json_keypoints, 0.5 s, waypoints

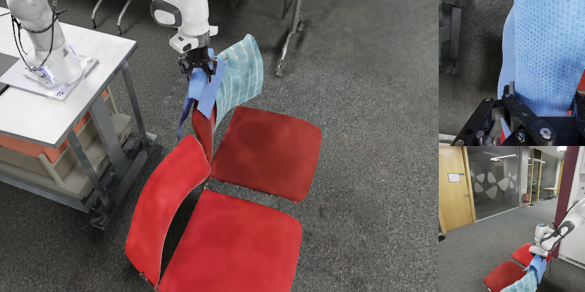R 539 92 821, 4 -4 -100, 97 25 3, 61. Camera 938 -782 1705, -21 56 -80, 94 35 0
{"arm": {"points": [534.5, 97.2, 941.0, 500.2, 82.1, 820.0, 578.7, 102.7, 822.4]}}

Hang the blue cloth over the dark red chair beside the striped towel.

{"arm": {"points": [513.1, 91.9, 938.8, 521.0, 87.6, 817.2, 561.8, 98.9, 827.2]}}
